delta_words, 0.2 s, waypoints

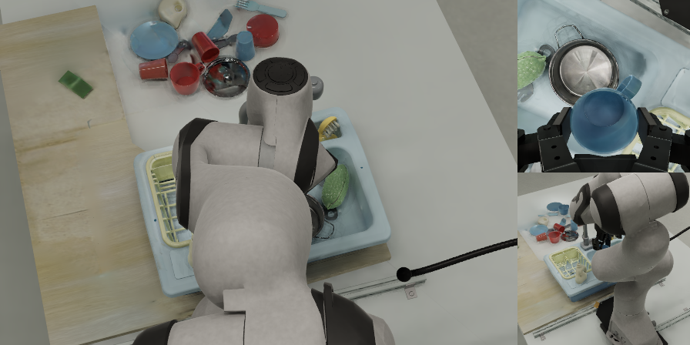R 29 1122 559, 1 100 0, -74 1 -67, 56. Camera 1294, 0 88 47, 100 0 0

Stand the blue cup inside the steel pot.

R right 22 down 26 away 9 ccw 8 close 40
